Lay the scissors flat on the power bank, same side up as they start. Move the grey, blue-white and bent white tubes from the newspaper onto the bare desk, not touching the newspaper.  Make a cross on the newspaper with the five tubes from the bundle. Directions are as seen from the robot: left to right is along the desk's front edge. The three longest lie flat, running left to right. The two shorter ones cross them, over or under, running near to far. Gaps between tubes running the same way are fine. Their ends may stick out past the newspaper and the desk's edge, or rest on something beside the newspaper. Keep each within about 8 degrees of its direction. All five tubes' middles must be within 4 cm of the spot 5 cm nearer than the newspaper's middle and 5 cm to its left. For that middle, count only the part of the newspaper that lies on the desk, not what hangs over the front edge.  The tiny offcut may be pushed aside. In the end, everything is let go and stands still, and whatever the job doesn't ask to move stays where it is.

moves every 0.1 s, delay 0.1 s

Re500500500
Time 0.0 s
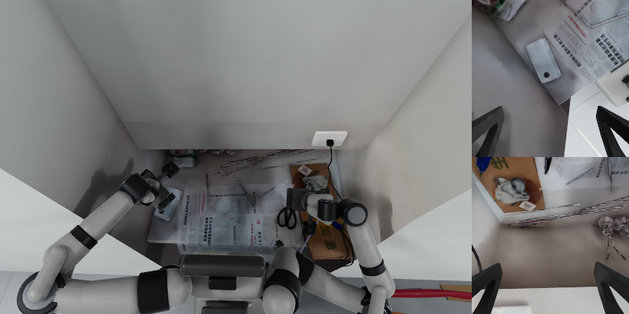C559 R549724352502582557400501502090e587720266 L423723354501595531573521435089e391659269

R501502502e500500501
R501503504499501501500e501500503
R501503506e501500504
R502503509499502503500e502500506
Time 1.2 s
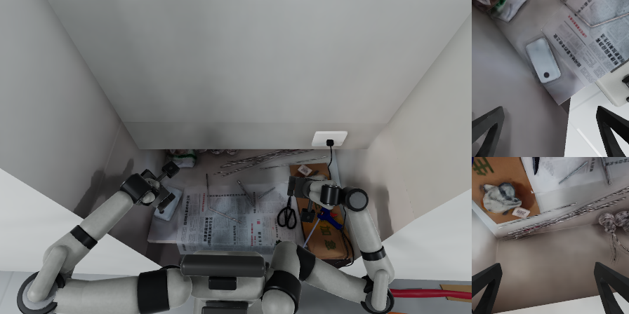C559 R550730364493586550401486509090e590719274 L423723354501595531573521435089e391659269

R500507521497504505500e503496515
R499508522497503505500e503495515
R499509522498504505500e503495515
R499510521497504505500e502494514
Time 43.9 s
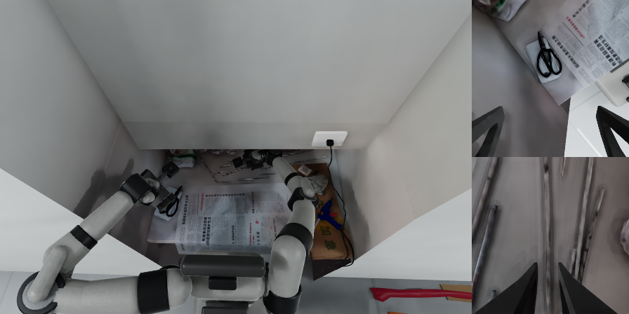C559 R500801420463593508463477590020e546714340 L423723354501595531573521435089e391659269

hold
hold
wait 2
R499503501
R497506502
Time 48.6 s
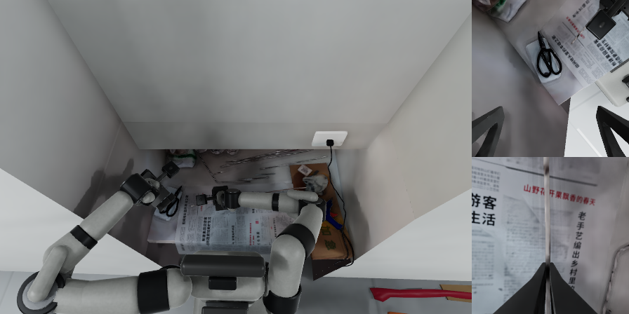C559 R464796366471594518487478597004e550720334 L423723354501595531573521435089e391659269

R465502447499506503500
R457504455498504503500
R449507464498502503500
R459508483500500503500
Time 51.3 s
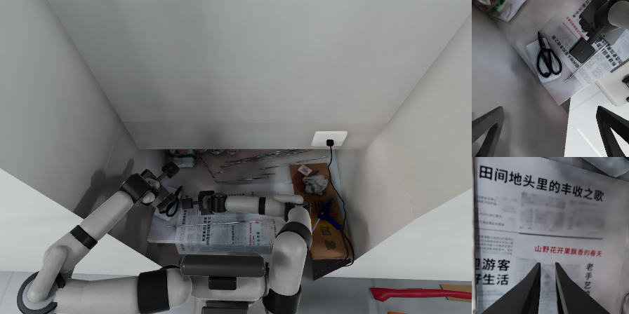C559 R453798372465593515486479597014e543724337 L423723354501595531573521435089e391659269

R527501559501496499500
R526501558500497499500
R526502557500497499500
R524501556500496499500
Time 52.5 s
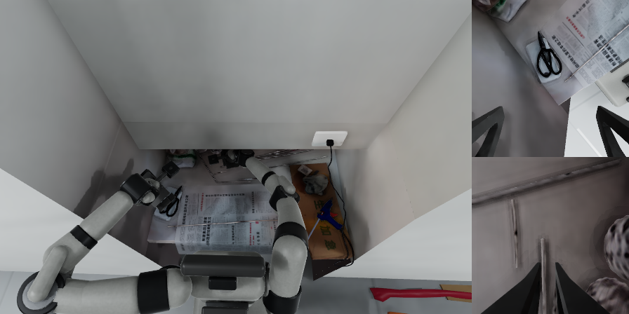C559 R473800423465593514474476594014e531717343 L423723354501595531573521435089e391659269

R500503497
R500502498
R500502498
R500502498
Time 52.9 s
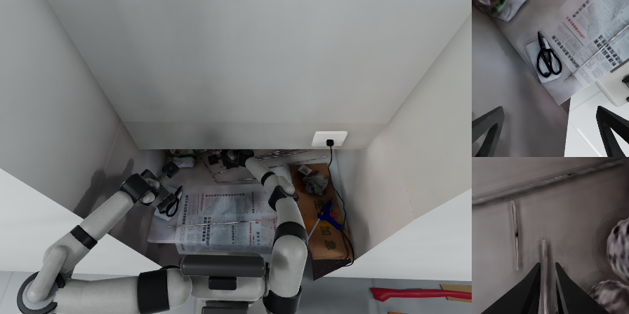C559 R473800423465593513474477594014e530717343 L423723354501595531573521435089e391659269

R500502498
hold
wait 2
R499503500
R498506501
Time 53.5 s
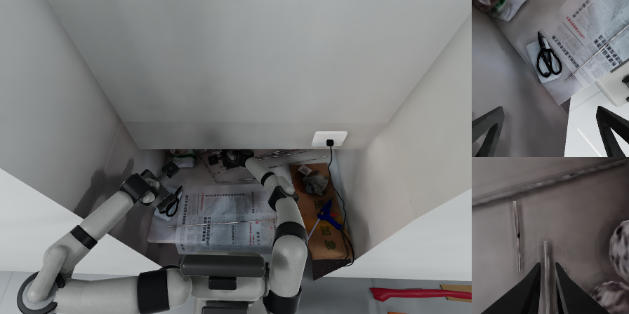C559 R473801423465593513475477594014e529717343 L423723354501595531573521435089e391659269

R496507501
R495506501
R495505501
R496505501
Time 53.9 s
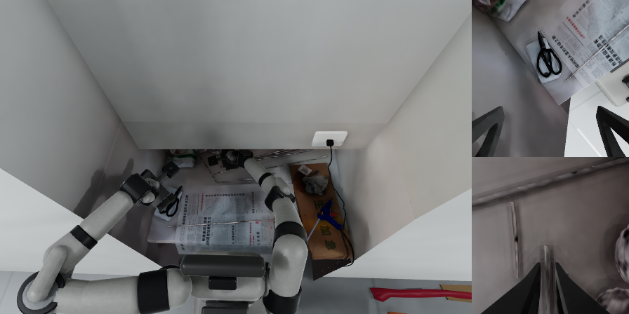C559 R473804423465593513475478594014e527718344 L423723354501595531573521435089e391659269

R497503501
R497502501
R497501502
R498502501
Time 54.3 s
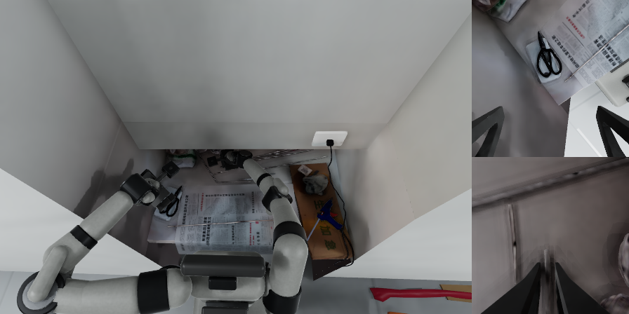C559 R472805423465593513474478594014e525719344 L423723354501595531573521435089e391659269

R498502500
R499503499500500501495
R499504499500500501495
R500505499500500500495
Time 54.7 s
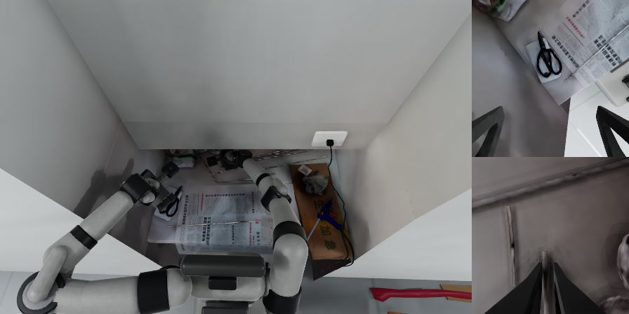C559 R472805423464593512474478594009e524719344 L423723354501595531573521435089e391659269

R500505498500500500495
R500504498
R500503499
R500503499
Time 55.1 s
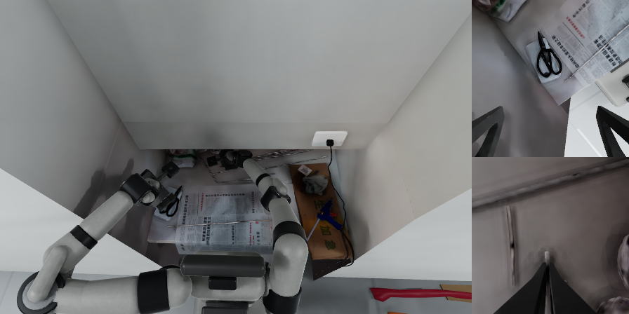C559 R472805423464593512474478594004e524719344 L423723354501595531573521435089e391659269

R499503498
R500503498500500500507
R499503499
R500503499
R500503499
R500503498
R500504498
R500503499
R500499499
R500495499
R500487497501500498500
R500478499502501496500
R490476485503502496500
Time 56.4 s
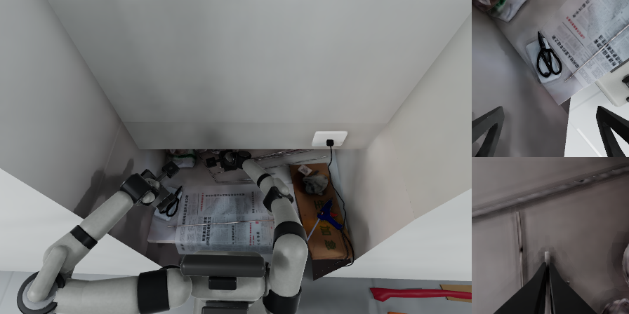C559 R470803421467593512474479594004e528718343 L423723354501595531573521435089e391659269

R481479469502502497500
R473488454501501499500
R474491453501503500500
R476492453501504500500
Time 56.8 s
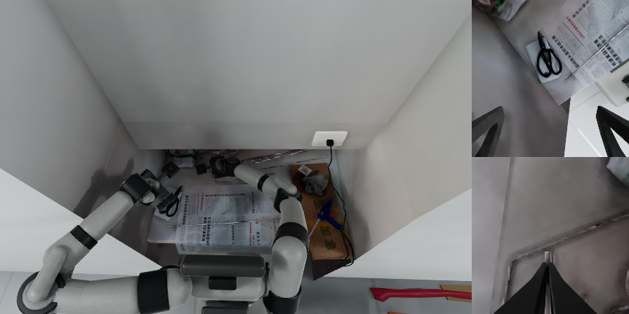C559 R461798407469594514476478595004e534716342 L423723354501595531573521435089e391659269

R475494452500504499500
R472496450500504499500
R471498448499505500500
R466497445499504502500
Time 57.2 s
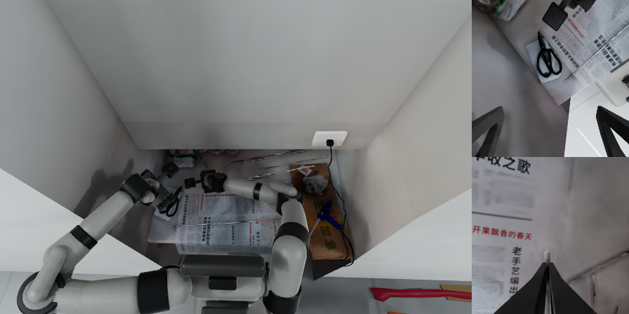C559 R450796385472595516483479596004e534720340 L423723354501595531573521435089e391659269

R467498446499503502500
R468500445499503501500
R468500445500503501500
R466500444500503502500
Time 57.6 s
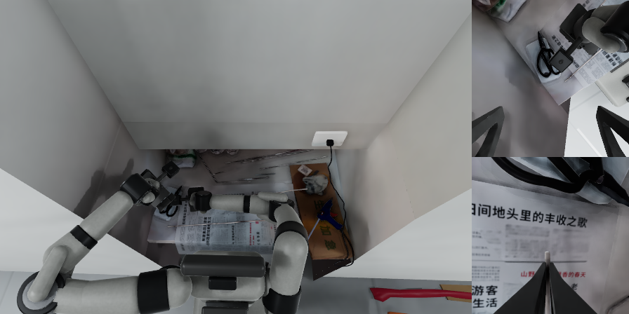C559 R437796365472594517489479597004e526730336 L423723354501595531573521435089e391659269

R466500444500503503500
R463502451499503503500
R459504458500502504500
R467507479501501503500
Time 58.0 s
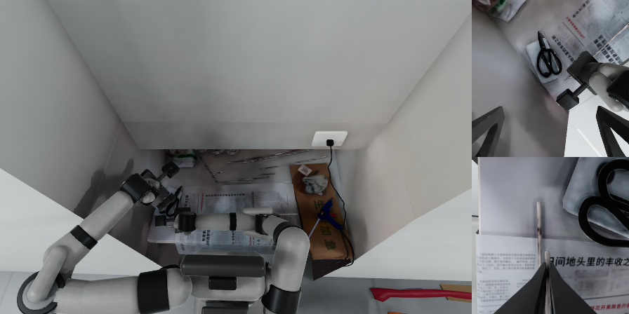C559 R423798345469594517494480598004e516741329 L423723354501595531573521435089e391659269

R477510491
R488510502
R495511503
R498505502
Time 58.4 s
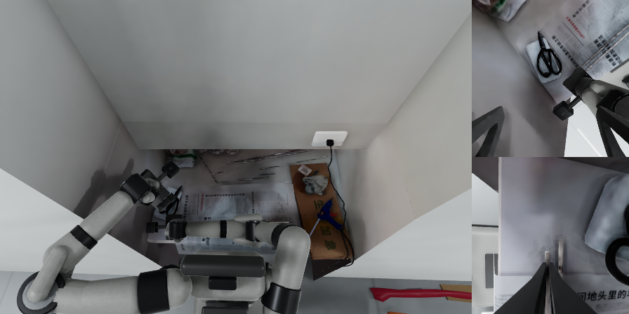C559 R417803342468593516494481598004e509744325 L423723354501595531573521435089e391659269

R499501502
R499499502501500500514
R499498502501500500510
R499499502501500500506
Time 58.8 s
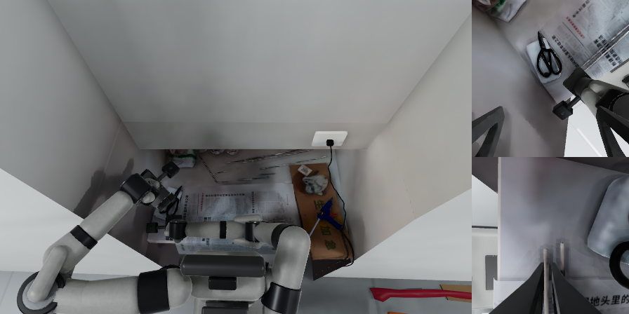C559 R417803342468593516494481598011e509745325 L423723354501595531573521435089e391659269

R500499502
R500499502
R500499502
hold
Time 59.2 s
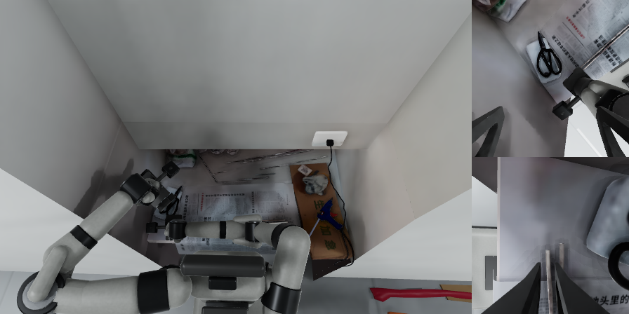C559 R417803342468593516494481598014e509745325 L423723354501595531573521435089e391659269

hold
hold
hold
R506489500
R511477500
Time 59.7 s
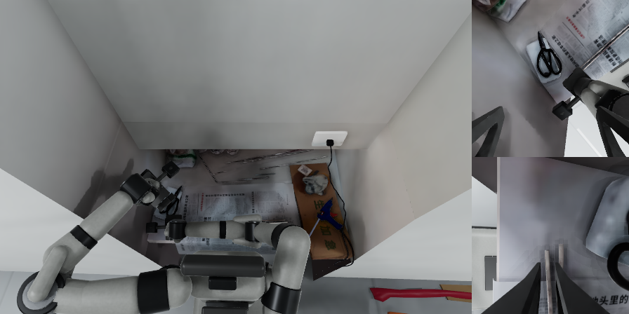C559 R417802342469593517494480598014e510744326 L423723354501595531573521435089e391659269

R522480517500499501505
R533494534499499500505
R545505551499500498500
R546505550499499498500
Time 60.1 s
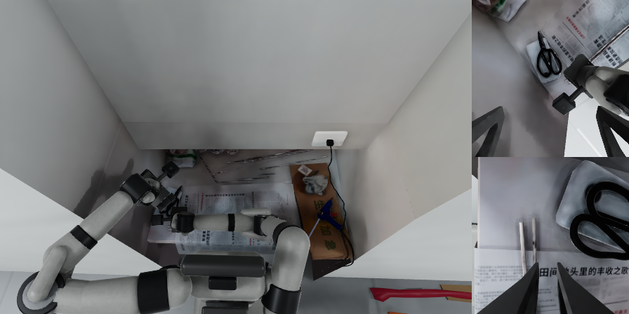C559 R428797354467593518493478597018e520739331 L423723354501595531573521435089e391659269

R543501550499498499500
R544502551
R545502551499499499500
R544502550499498499500e530473508
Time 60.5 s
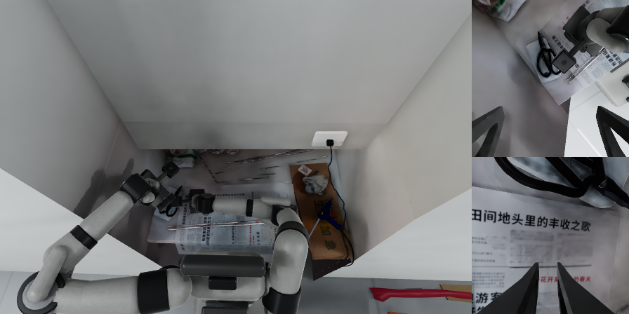C559 R444796373466593517489478597018e534729336 L423723354501595531573521435089e391659269

R545503551
R546502552499499499500
R544501552
R544501551499499500500
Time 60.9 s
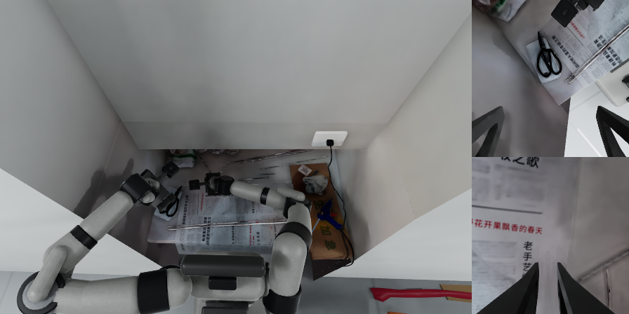C559 R458797390466593515487479597018e542722338 L423723354501595531573521435089e391659269

R543500551
R543500550500499499500
R542500550500498499500
R541500550
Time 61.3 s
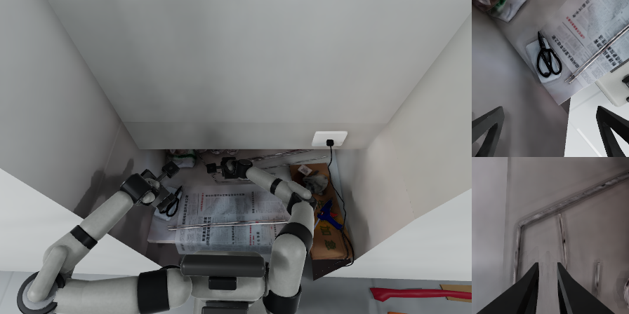C559 R479798414466593515484479596018e543718340 L423723354501595531573521435089e391659269

R534500544499498500500
R526501537
R512504523
R502506512
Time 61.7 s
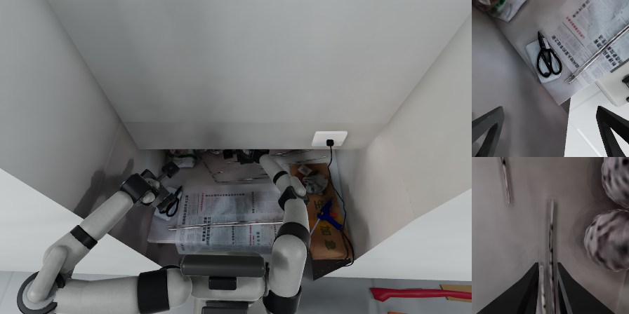C559 R494799430467593515485479596018e537716343 L423723354501595531573521435089e391659269

R493505504
R492506500
R496506497
R499505496
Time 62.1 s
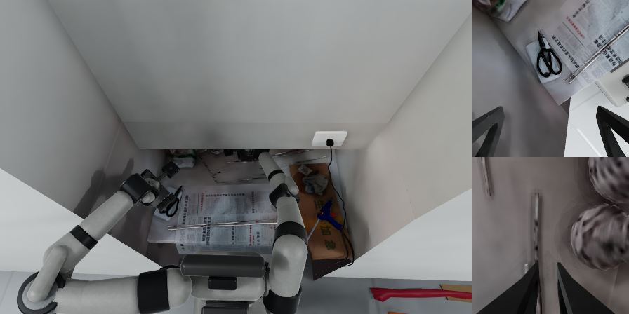C559 R492800432466593515483478596018e531716345 L423723354501595531573521435089e391659269

R500502498
R499501498
R499502498
R500502498
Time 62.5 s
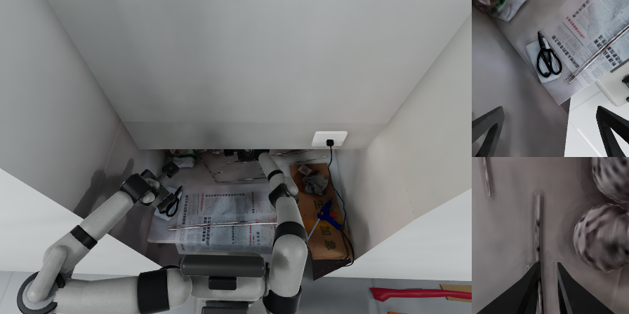C559 R492800432466593515483479596018e530716345 L423723354501595531573521435089e391659269

R500501498
hold
hold
hold
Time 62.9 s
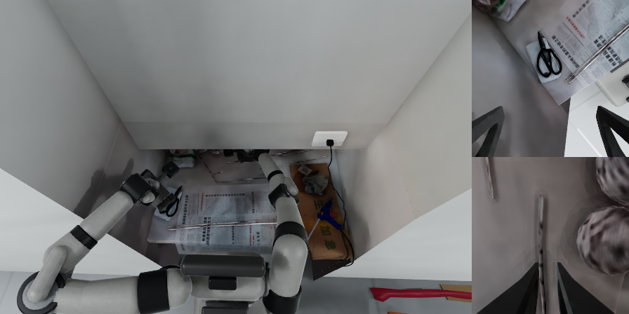C559 R491801431466593514483479596018e530717345 L423723354501595531573521435089e391659269

hold
R499504499
R497508497
R497510496
R497507498
R498503501
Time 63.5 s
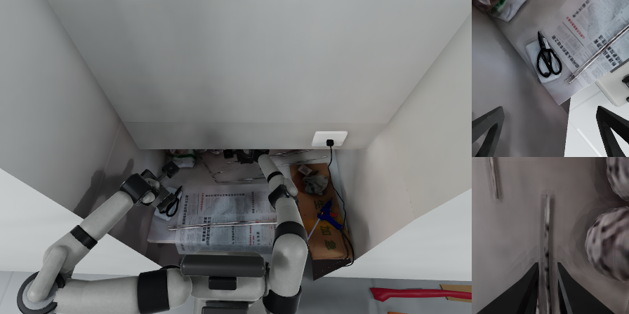C559 R491803430466593513482480596018e530718344 L423723354501595531573521435089e391659269

R497501502
R497502501
R497503500
R498503499
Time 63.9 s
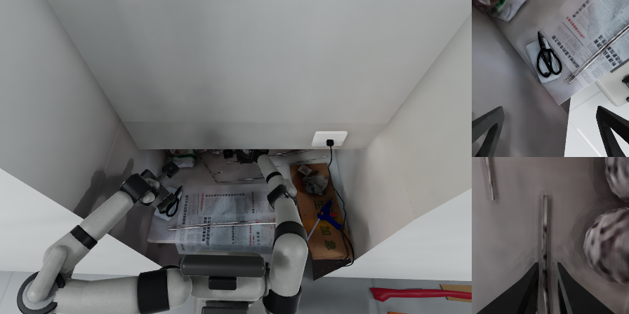C559 R491804431466593514483480596018e529718344 L423723354501595531573521435089e391659269

R498504499
R497504500
R497504500
R497504498
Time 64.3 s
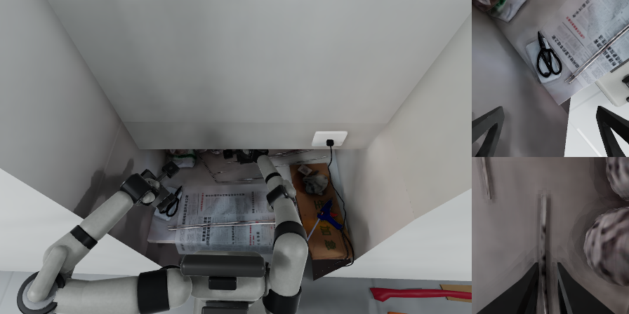C559 R491805431466593514483479596018e528719344 L423723354501595531573521435089e391659269

R498504498500499500495
R500504499500499500495
R499505498500500500495
R499504497500500500495
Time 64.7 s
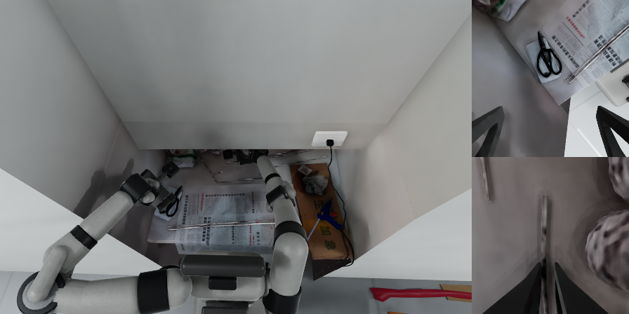C559 R490805431466593514482479596013e528720344 L423723354501595531573521435089e391659269

R500504498500500500495
R500504499500500500495
R500500500
R500500500
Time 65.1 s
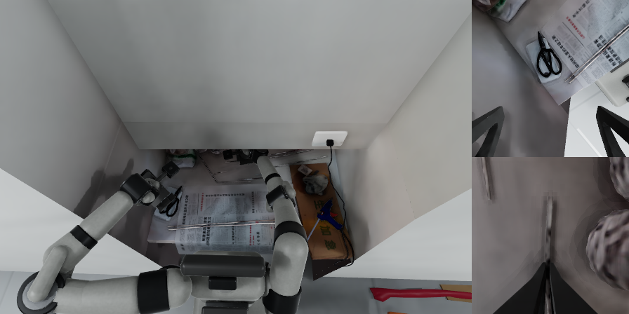C559 R491805431466593514482479596004e528720344 L423723354501595531573521435089e391659269

hold
hold
R498500499500500500514
R497500499
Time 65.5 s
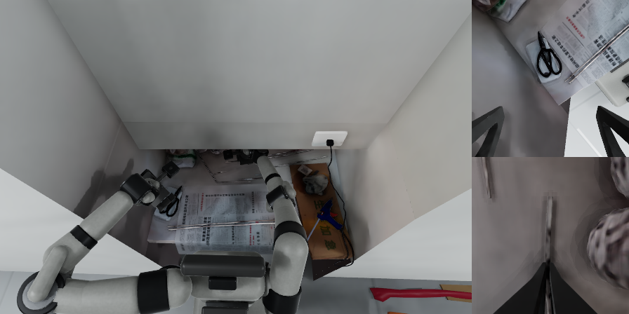C559 R491805431466593514482479596006e528720344 L423723354501595531573521435089e391659269

R498501499
R499502499500500501495
R499503499500500501495
R499504498500500500495
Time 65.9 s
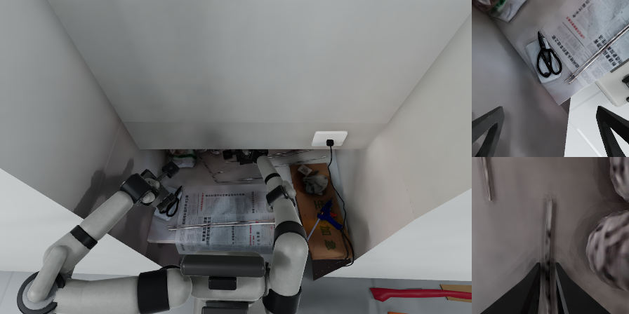C559 R490805431466593514482479596011e528720344 L423723354501595531573521435089e391659269

R499505498500500500495
R500505498500500500495
R499505498
R499504498
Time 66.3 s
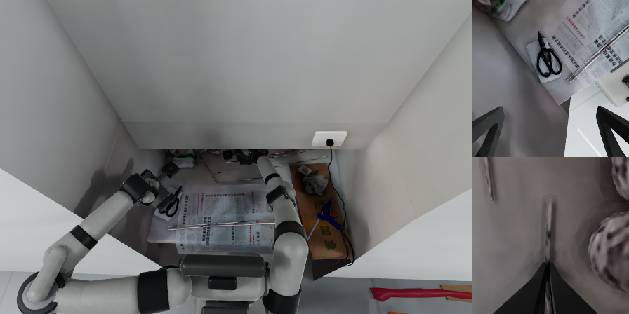C559 R490805430466593514482479596004e528720344 L423723354501595531573521435089e391659269

R499504498
R499504499
R499504499
R499504498
R499504498
R499503499
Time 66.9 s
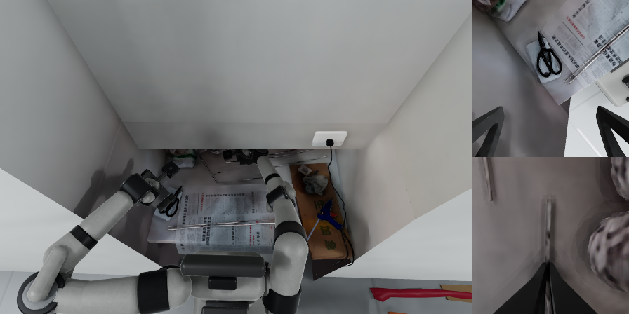C559 R490806431466593514482479596004e528720344 L423723354501595531573521435089e391659269

R499503499
R499504498
R499500498
R499495499
R500490499500501499500
R501486502501501497500
R496481494502501497500
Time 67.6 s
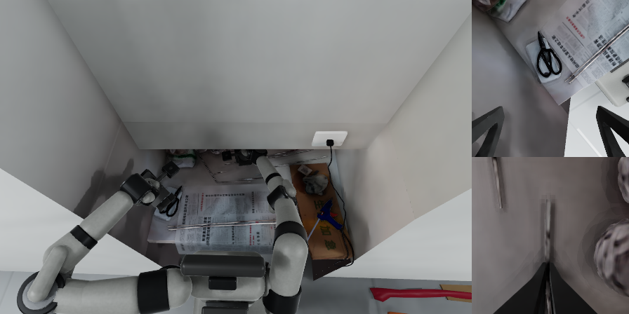C559 R489805428467594512481481596004e531718344 L423723354501595531573521435089e391659269

R489477484503502497500
R481481469502501498500
R479486461502502498500
R477491455
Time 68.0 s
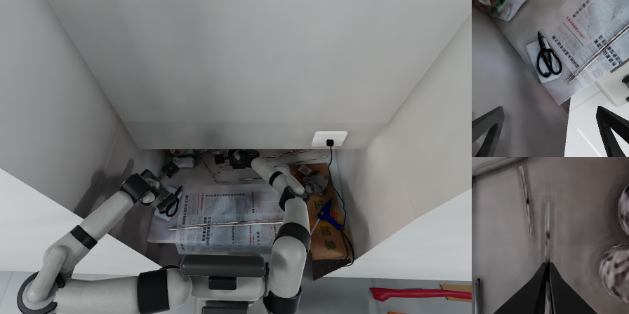C559 R480798417470594515483479596004e540714342 L423723354501595531573521435089e391659269

R475493453501503499500
R473493453501503500500
R472494452501503500500
R472496451e501513495
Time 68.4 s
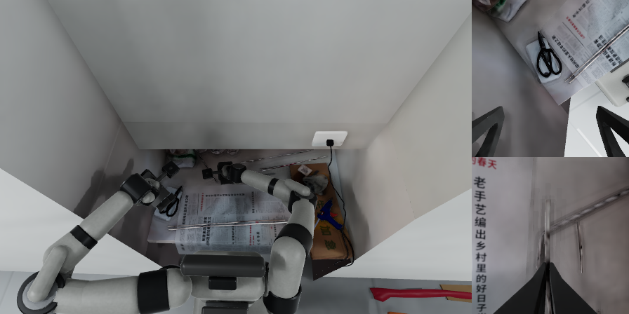C559 R468795397472594517486478597004e545715339 L423723354501595531573521435089e391659269

R471499449499502501500e497519495
R469501447499502501500
R468501448500503501500
R464500445
